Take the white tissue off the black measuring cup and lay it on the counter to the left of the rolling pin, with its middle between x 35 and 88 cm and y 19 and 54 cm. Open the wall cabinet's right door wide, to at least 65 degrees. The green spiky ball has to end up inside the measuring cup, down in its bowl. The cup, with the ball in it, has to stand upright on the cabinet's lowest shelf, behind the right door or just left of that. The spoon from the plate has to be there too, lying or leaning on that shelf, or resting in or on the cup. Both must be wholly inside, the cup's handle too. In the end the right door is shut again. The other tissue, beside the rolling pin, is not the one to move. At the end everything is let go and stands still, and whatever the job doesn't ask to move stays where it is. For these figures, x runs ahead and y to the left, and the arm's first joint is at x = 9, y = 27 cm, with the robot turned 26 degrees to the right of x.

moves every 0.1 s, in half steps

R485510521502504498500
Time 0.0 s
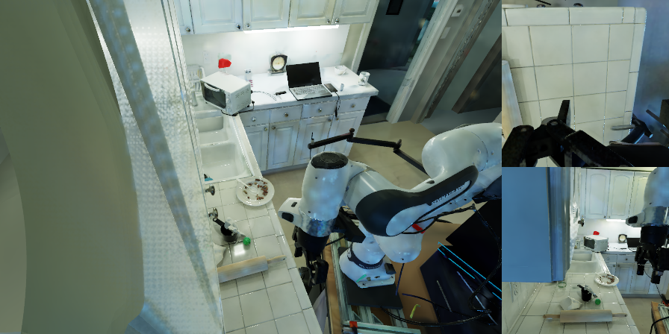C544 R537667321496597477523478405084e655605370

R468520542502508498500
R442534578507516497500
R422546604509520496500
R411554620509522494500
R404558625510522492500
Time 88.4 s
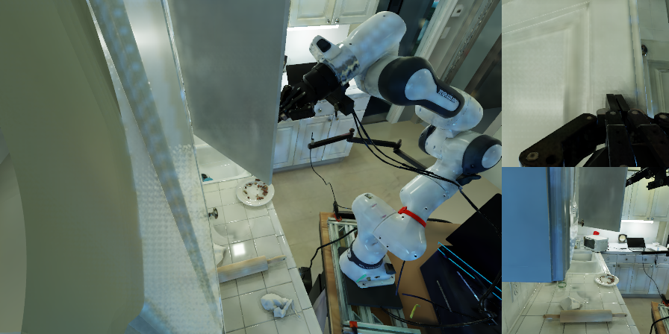C544 R511584380422555471536502407000e661617399

R378510409492516507500
R375508416492516507500
R378506431494516507500
R383504442494514507500
R395502457495512505500
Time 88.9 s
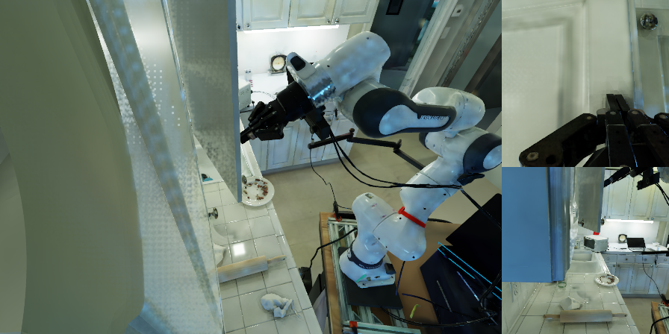C544 R492586364418552478527501404000e651607391

R405496467495510505500
R417490478495508503500
R426486482495504503500
R437486487495502503500
R443486488495502503500
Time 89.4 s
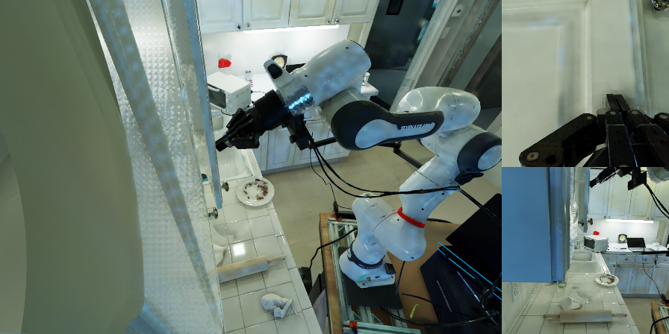C544 R480587360417552481523501403000e642601386

R451486490495500505500
R457486491495500505500
R463486492495498505500
R467488493495498503500
R469488493495498503500
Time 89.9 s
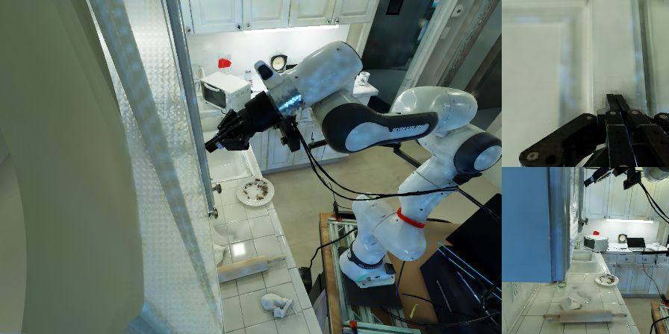C544 R475587359416552482522502403000e638600384

R469488493495498503500
R469488493495498503500
R469488493493498505500
R473488494493498505500
R477490493493496505500
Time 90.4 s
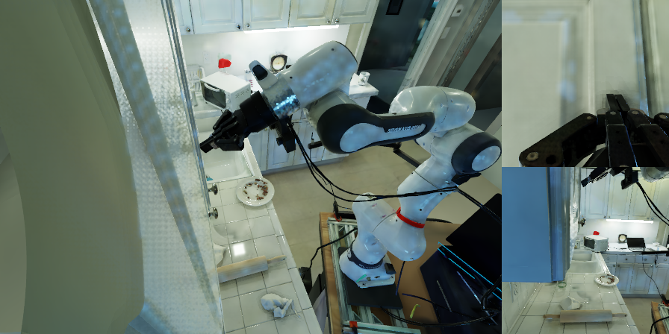C544 R472587358416552482522502402000e635599383

R481490494495496503500
R485488495495496503500
R485488495495496503500
R487490495495496503500
R486492497
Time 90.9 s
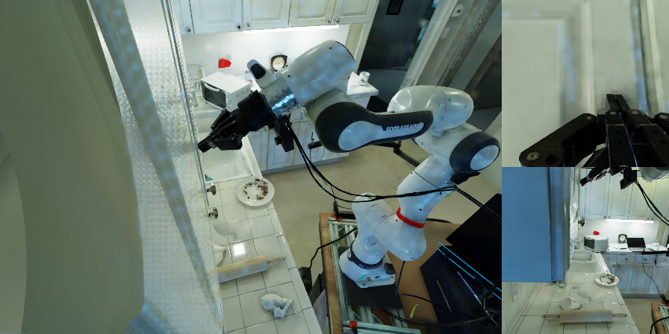C544 R471586358416551481522500402000e634599383

R490494498
R494496499
R500500500500500500500
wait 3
R522500505
R543500511
R580500519500500500540
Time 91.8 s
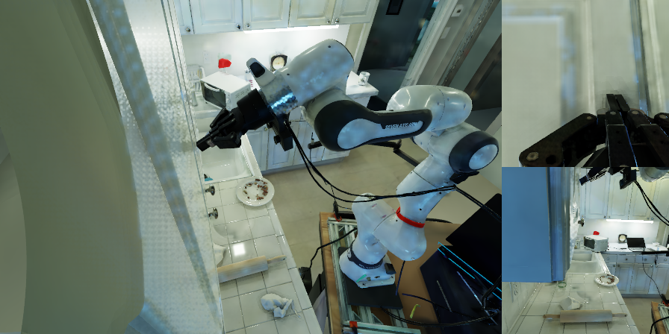C544 R471585358416550480522499403000e634599383

R613504526500500500540
R633512530502500498540
R639518530503500497540
R618522523505502497540
R594526518505502497540
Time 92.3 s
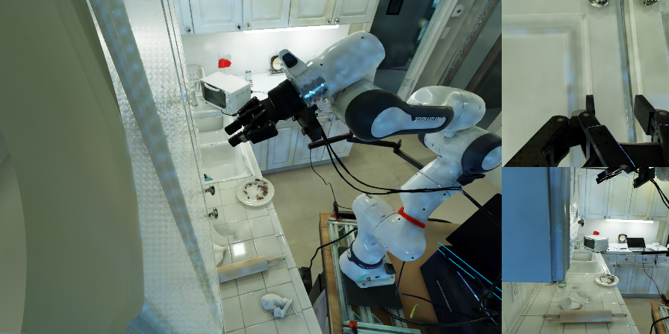C544 R489582363416549478524497403045e648605388

R563528511505502497540
R540530506505504495535
R525528505507504495525
R520526504507504495516
R519524506507504497507
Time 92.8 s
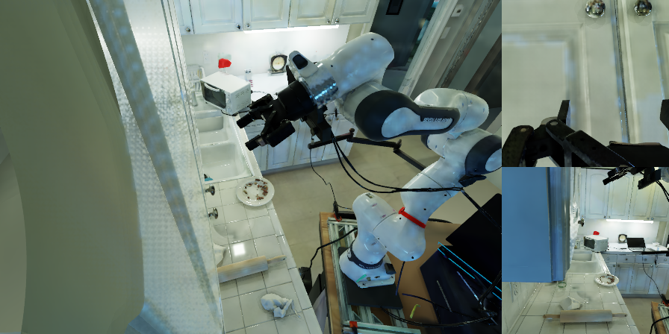C544 R493583363416549477524497403084e652607389

R519522506507504497500
R517516506505504497500
R516510503
R510504502
R504502501
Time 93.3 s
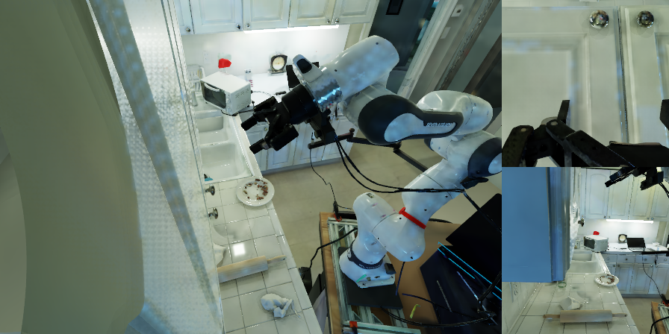C544 R495586364416551480523500403084e655608389

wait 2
R496498499
R496498499
R496498499
R496498499
R496498499
R496498499
R496498499
R496498499
R496498499
R496496499
R498496500
R498496500
R498496500
R498496500
hold
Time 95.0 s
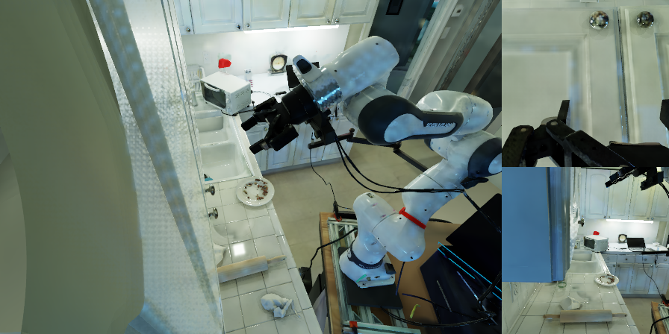C544 R495586364416551480522499403084e655608388

hold
hold
hold
hold
hold
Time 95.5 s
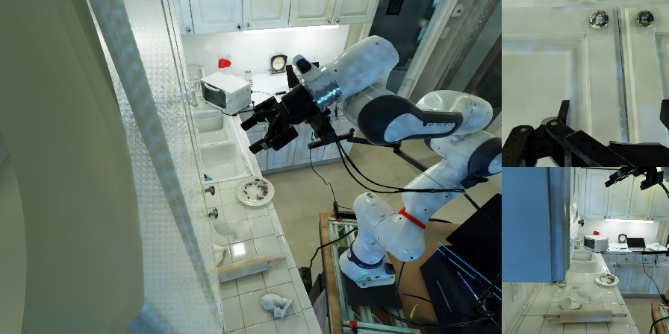C544 R495586363416551480523499403084e654608388

hold
hold
hold
hold
hold
